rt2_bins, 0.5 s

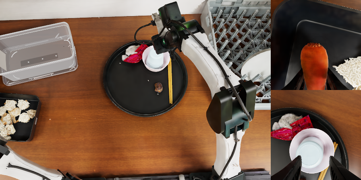R 506 -76 150, 42 15 -89, 33 -95 -1, 39. L 299 632 30, 30 7 -95, 11 -99 -4, 29. Camera 28 47 893, 37 -2 -93, -5 -100 0

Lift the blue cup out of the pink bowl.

0 126 136 102 124 139 132 16 128 128 137 129 127 128 126
